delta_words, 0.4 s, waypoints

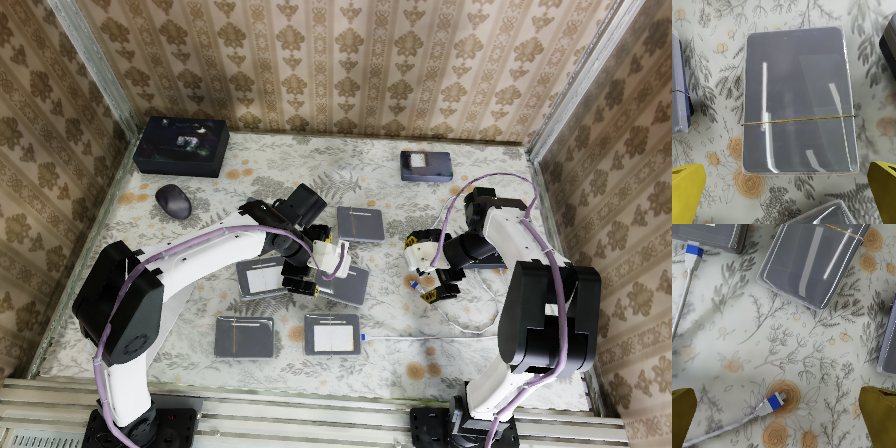R 183 782 370, -59 80 -2, -27 -17 95, 92. L -24 790 386, 40 91 9, -24 20 -95, 91. Camera 884, 1 85 53, 100 -1 0

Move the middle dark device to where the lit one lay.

R right 0 open 1 L right 37 up 10 near 9 tipaway 1 cw 2 tipright 6 open 1
